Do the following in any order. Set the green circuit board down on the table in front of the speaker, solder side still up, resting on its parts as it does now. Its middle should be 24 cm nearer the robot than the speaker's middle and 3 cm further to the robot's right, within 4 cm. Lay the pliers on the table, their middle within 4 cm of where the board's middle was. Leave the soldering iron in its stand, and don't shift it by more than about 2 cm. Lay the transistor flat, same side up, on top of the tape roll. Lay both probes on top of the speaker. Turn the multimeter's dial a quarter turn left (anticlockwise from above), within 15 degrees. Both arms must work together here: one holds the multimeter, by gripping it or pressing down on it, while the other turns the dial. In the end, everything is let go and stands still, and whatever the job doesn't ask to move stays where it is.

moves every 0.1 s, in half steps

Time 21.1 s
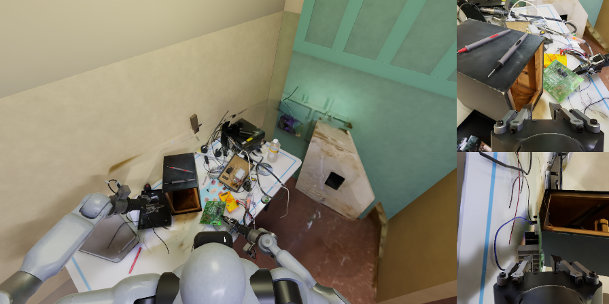C546 R494779387424524560474404505028e610751273 L425726376557569544561501421028e365655256

R489506509500500500471
R498502502500500500471
R500502500500500500481
hold
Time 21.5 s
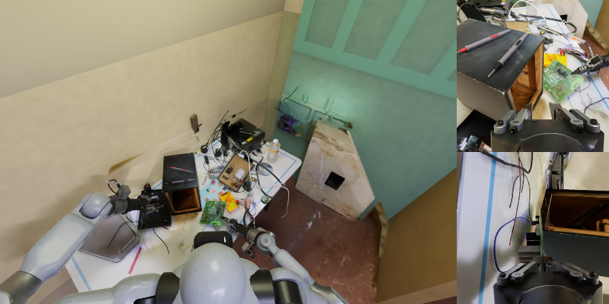C546 R493780388424524560473404506002e609752274 L425726376557569544561501421028e365655256

hold
hold
hold
R504468486
R510440475
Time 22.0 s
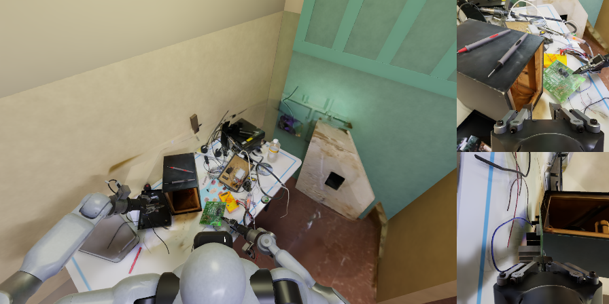C546 R493779387423525559473404506002e610751273 L425726376557569544561501421028e365655256

R515428448502498500498
R519436420502496500498
R506446398502492500498
R493450392502490500498
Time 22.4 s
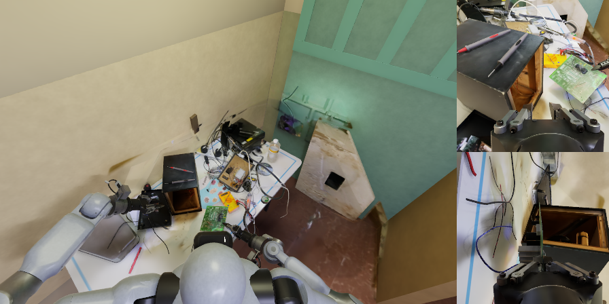C546 R496766369421524557473404504002e619738266 L425726376557569544561501421028e365655256

R444470424500486500498
R403486458500482500498
R382494490502482502498e420622537
R380502508502482502498e406624554
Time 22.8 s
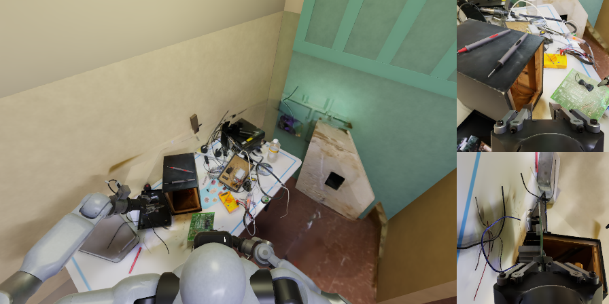C546 R477764362415525547472404501002e612748269 L425726376557569544561501421028e365655256

R382512518500484502498
R389520517500484502498
R430548510500490502498
R471574506
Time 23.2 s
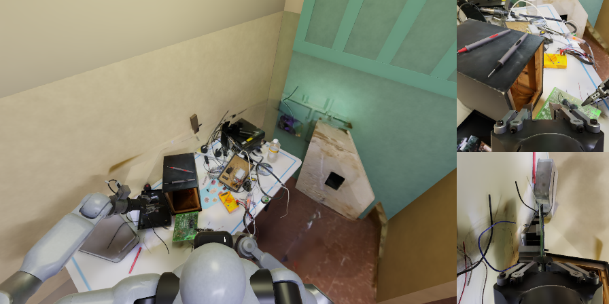C546 R459770364411523539474404498002e597763279 L425726376557569544561501421028e365655256

R494574501
R498554498
R500524500500500500528
R500508500500500500528
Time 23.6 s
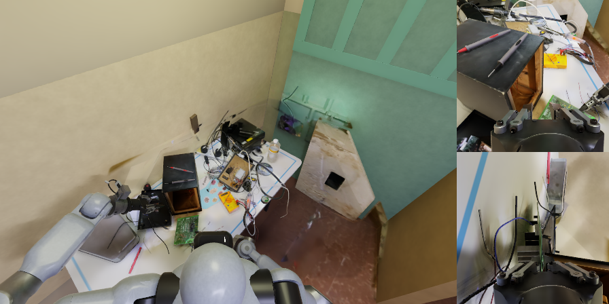C546 R459779364411524539473404498015e596763278 L425726376557569544561501421028e365655256

R500498500500500500522
R500502500500500500506
hold
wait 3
R528494488
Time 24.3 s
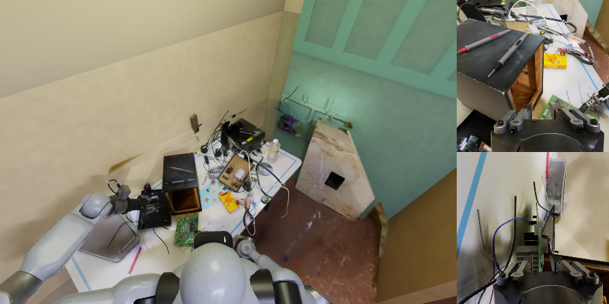C546 R459779364411524539474404498028e597762276 L425726376557569544561501421028e365655256

R556486477
R579480483484514510507
R586476490471526520507
R594480493464532527505
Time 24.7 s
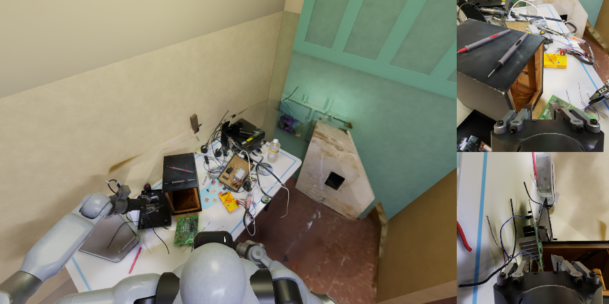C546 R475775360413520546485402515034e607752266 L425726376557569544561501421028e365655256

R599480498461536531500
R600486504459538531500
R598488506457538530500
R597492511457538530500e512442429
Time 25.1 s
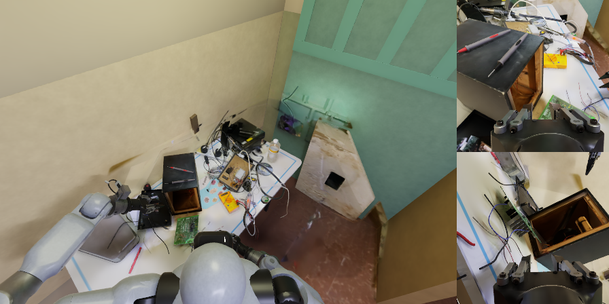C546 R495772361424518562516412545035e614739251 L425726376557569544561501421028e365655256

R597494515459538531500e503448432
R596496521459538531500
R594500523460538529500
R591504527460538529500
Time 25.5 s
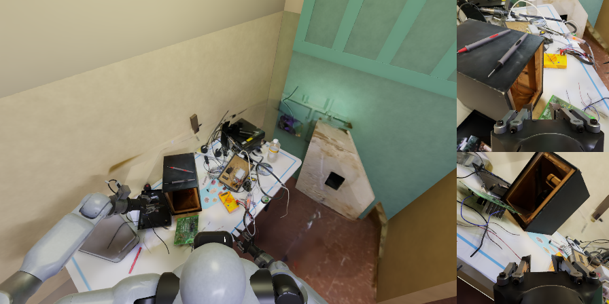C546 R514773365438523575549437560035e614730240 L425726376557569544561501421028e365655256

R589508530459538531500
R588514534459538531500
R588518538459538531500
R583524544459536531500e464536481
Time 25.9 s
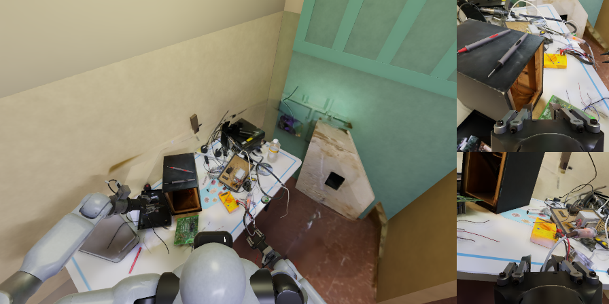C546 R531777372453535581577472557035e610730234 L425726376557569544561501421028e365655256

R582530550460536529500e460552495
R574526551466534526500
R564522545473528522500
R537510527486516512500
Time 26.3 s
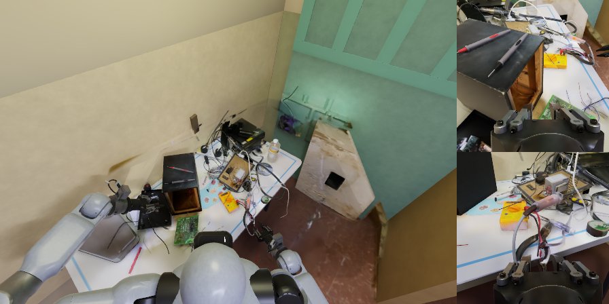C546 R544783380462547580590499543035e603740235 L425726376557569544561501421028e365655256

R516500512498506502500
hold
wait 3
R495512523
R487524547
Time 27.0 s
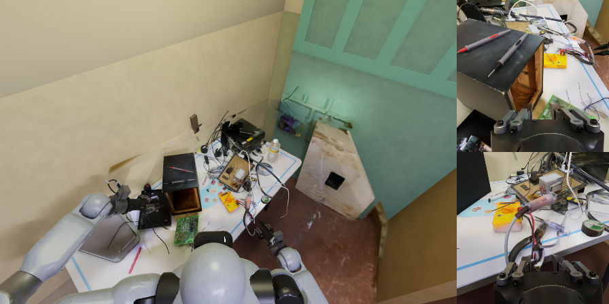C546 R544784384464547580591500541035e603743238 L425726376557569544561501421028e365655256

R483530552
R483530550e510532562
R487524535e514514546
R492516517
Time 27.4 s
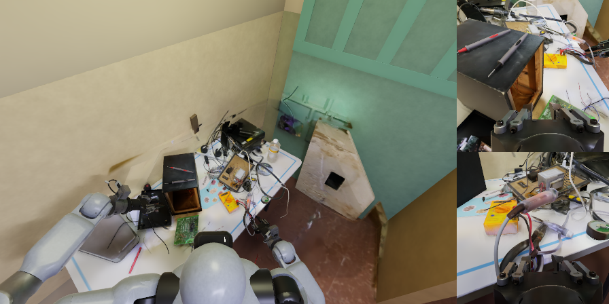C546 R541789392464547580591500541035e604749248 L425726376557569544561501421028e365655256

R493512509
R495510509
R497506506500500500465e512494514
R499502504500500500465e518488513
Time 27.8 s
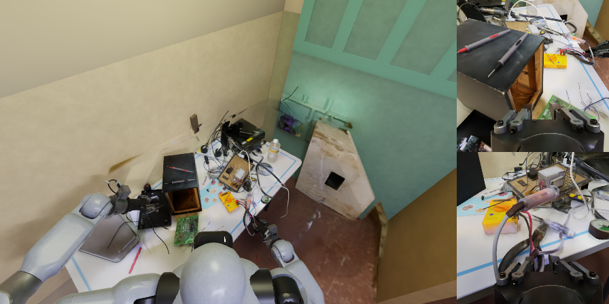C546 R541791393464547580591500541020e605749250 L425726376557569544561501421028e365655256

R500500500500498500476
R500500500500500500484
R498500500500500500484
R498500500500500500484
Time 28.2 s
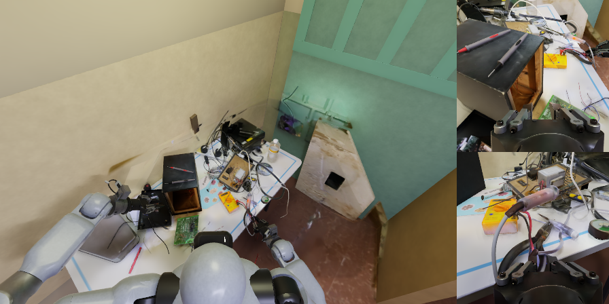C546 R541791393464547580591500541016e606747250 L425726376557569544561501421028e365655256

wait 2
R502488472
R506476442500496500490
R512466413500488500490
R515464395502484500490
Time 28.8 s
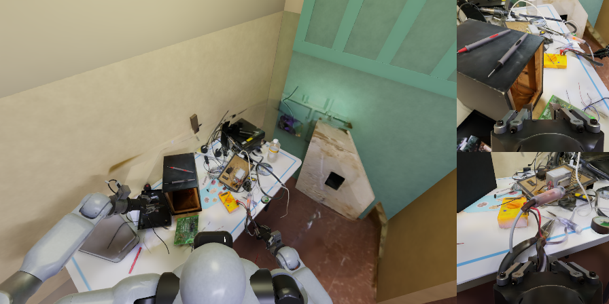C546 R542786380459547578588500547016e610737241 L425726376557569544561501421028e365655256

R482460409500482498490
R447456430500482498490
R404450477502484500490
R381460512502488500490
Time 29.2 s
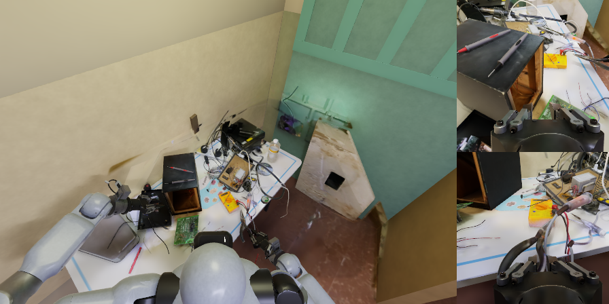C546 R530780369452549573583500556016e611731239 L425726376557569544561501421028e365655256

R367472542504490503490
R367490554502492502490
R376508566502494502490e446620626
R383518573e437604622
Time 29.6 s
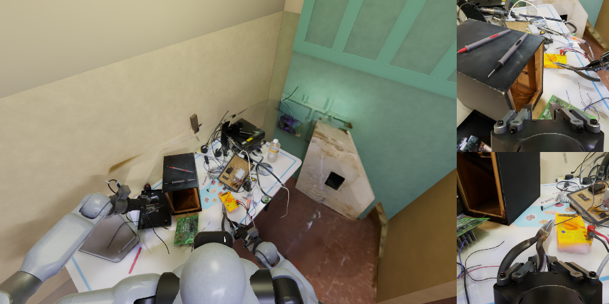C546 R507779379448548571581500559016e606752258 L425726376557569544561501421028e365655256

R410538564
R432548553
R467550532
R488542516e510496528
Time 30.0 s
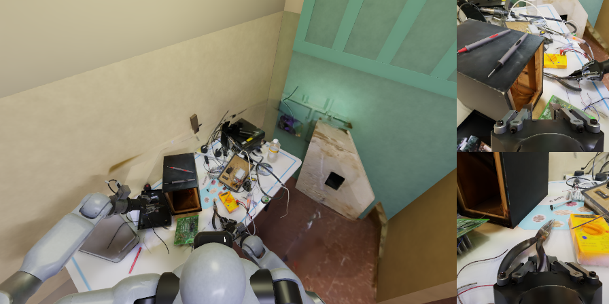C546 R493789389447548570580500560016e595763272 L425726376557569544561501421028e365655256

R499522506500500500521e525486526
R501506504500500498521
R502502500500500500517
R502502500500500500505
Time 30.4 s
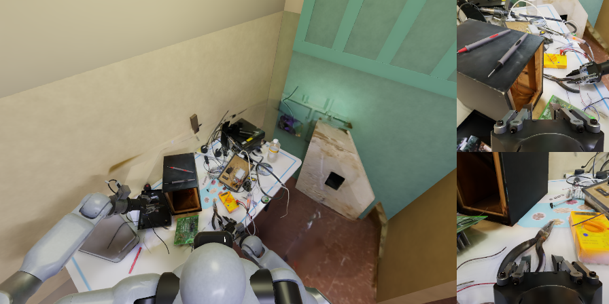C546 R493790390447547571580500560035e598762275 L425726376557569544561501421028e365655256

hold
hold
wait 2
R506468501496496497492 L531518510500496500472
R512436504493492493492 L562538519500492498472
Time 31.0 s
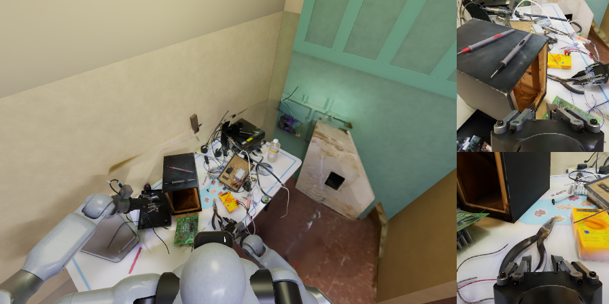C546 R493790388447551568579501561033e598762275 L425727378555569547563502422018e364656257

R524416534486478484494 L603558516499494496483
R530430549475466474500e649268767 L614566520498492498500e467562578
R555458568470458455500e621186779 L623566519501492496500e469582595
R572470577465456447500e556140750 L619568518500492498500
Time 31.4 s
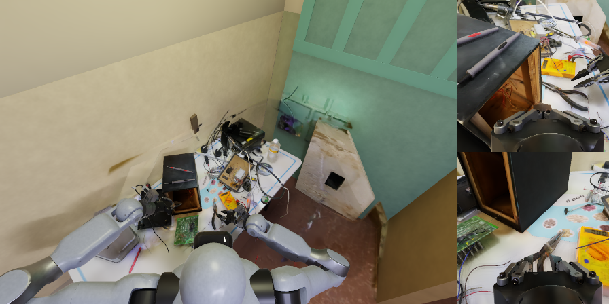C546 R491778392440564548563502577028e614734312 L448740385552568552570502429000e359667276

R594480592464454438500e497112724 L621568519499490494500
R620484610462454428500e430076700 L624574525498490498500e564388682
R644480629465454418500e377092675 L629588514496492499500e583420701
R667470650472452411500e328126646 L621584513496492499500
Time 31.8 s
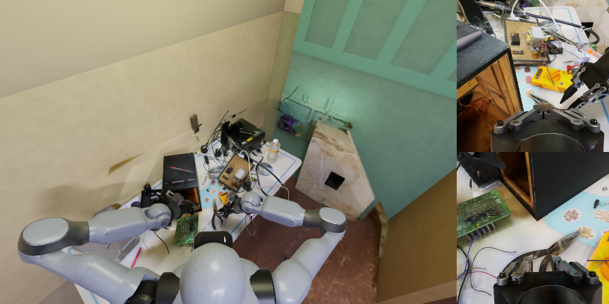C546 R488781392444580520540506591028e610702339 L468751391548566558576501435000e368655304

R679458662482460413500e312184605 L615578516498492500500
R664444660493468422500e311264567 L614574524500490500500
R605450614503484452500e373366527 L612574526500490498500
R539478552506498485500 L613572528500490498500e610570626
